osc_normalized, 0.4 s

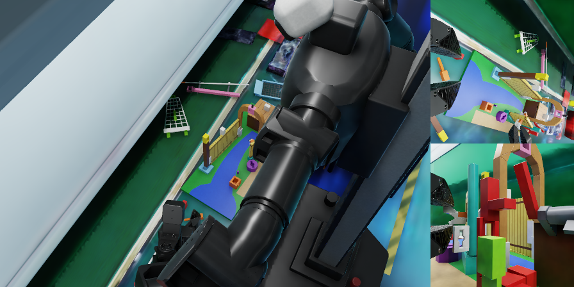R 145 -25 81, 81 59 2, 2 1 -100, 23. L 233 323 190, 25 -78 -57, -95 -31 1, 31. Camera -68 731 1265, 26 -50 -83, -89 -46 0

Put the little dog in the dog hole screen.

[0.000, -0.001, -0.028, 0.000, 0.000, 0.000, 0.74, 0.000, 0.000, 0.000, 0.000, 0.000, 0.000, 0.34]
